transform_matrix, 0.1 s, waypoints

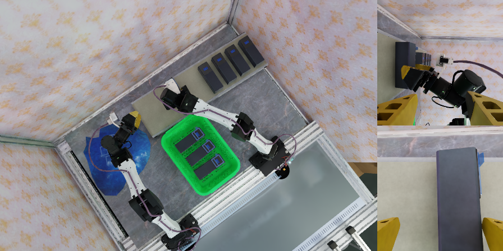R 530 -126 111, 50 -10 -86, -15 -99 3, 87. L 549 76 219, 26 -96 -5, 3 -4 100, 51. Camera 241 35 1424, 10 -9 -99, -66 -75 0
right matrix: 0.852 -0.155 0.501 0.530 -0.118 -0.987 -0.104 -0.126 0.511 0.030 -0.859 0.111; gripper: 0.087
left matrix: 0.965 0.034 0.262 0.549 0.263 -0.043 -0.964 0.076 -0.021 0.999 -0.050 0.219; gripper: 0.051

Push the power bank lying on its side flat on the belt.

right matrix: 0.831 -0.132 0.541 0.538 -0.112 -0.991 -0.069 -0.080 0.545 -0.003 -0.838 0.126; gripper: 0.086
left matrix: 0.965 0.027 0.262 0.550 0.263 -0.039 -0.964 0.077 -0.016 0.999 -0.045 0.220; gripper: 0.052
